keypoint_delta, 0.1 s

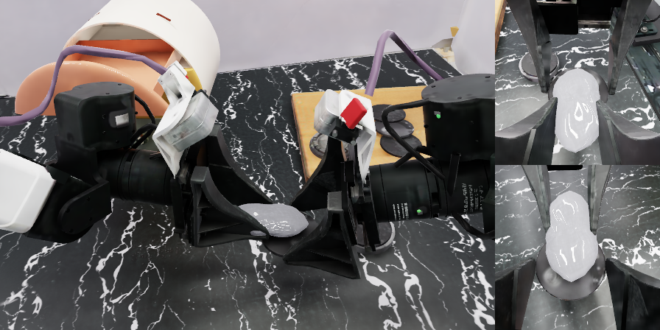R 36 329 250, -94 29 16, 18 3 98, 69. L -5 314 257, 99 11 -13, -12 -4 -99, 36. Camera 433, -4 68 73, 100 6 0

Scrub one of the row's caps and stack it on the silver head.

R498497502502495516498493489 L501507503501501512498498489
